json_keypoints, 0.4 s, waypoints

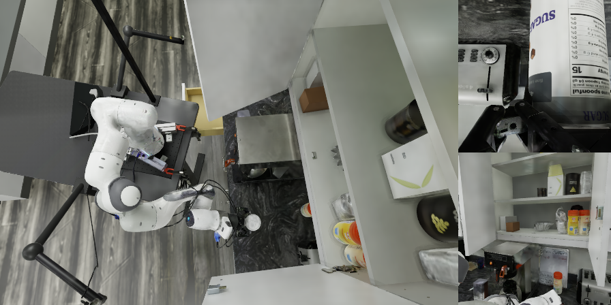R 604 -293 176, 84 14 -52, -18 98 -3, 71. Camera 491 -353 1421, -6 30 -95, 98 19 0
{"arm": {"points": [502.6, -309.1, 237.9, 612.0, -337.5, 177.1, 595.7, -248.3, 174.0]}}

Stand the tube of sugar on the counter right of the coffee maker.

{"arm": {"points": [506.0, -288.2, 214.3, 612.8, -291.7, 154.1, 602.4, -242.1, 154.0]}}
